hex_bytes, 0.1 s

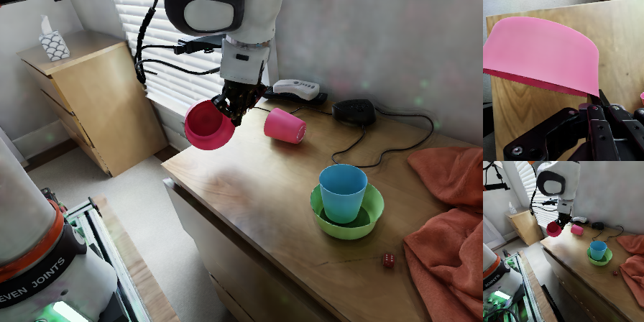R -69 348 590, -27 93 25, 81 8 58, 3. Camera 450, -10 62 78, 99 16 0

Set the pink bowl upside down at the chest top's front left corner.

83F7FC8387A38D77D8FFF
